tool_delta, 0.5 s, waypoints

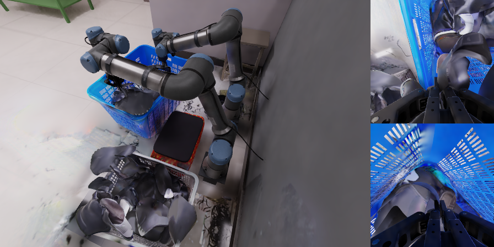R -151 824 1117, 14 99 -6, 29 -10 -95, 5. L -386 654 733, 7 99 -9, 63 3 77, 5. Camera 1158, 0 81 59, 100 0 0

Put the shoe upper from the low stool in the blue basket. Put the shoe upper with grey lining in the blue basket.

R484464591496499513495 L631561569500511485495
